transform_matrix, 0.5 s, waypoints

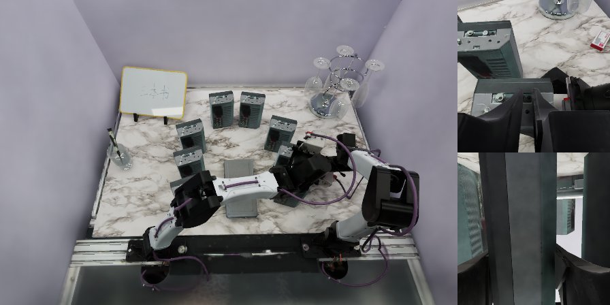R 293 -200 103, 25 74 -62, -94 33 1, 59. L 293 -203 190, 92 -30 -25, -32 -95 -2, 13. Camera -146 61 940, 50 -1 -87, -2 -100 1
right matrix: -0.215 -0.944 0.251 0.293 -0.581 0.330 0.744 -0.200 -0.785 0.014 -0.619 0.103; gripper: 0.059
left matrix: 0.232 -0.319 0.919 0.293 -0.102 -0.947 -0.303 -0.203 0.967 -0.023 -0.252 0.190; gripper: 0.013

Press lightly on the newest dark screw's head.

right gripper: 0.048
left matrix: 0.232 -0.319 0.919 0.293 -0.094 -0.948 -0.305 -0.200 0.968 -0.016 -0.249 0.190; gripper: 0.014
